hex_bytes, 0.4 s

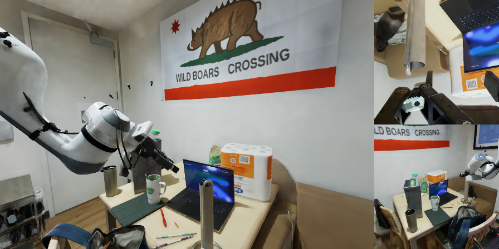R -57 231 560, 69 66 29, -37 -2 93, 70. Camera 582, 0 12 99, 100 2 0

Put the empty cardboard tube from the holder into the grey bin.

6FC53192A8007F87FA21C
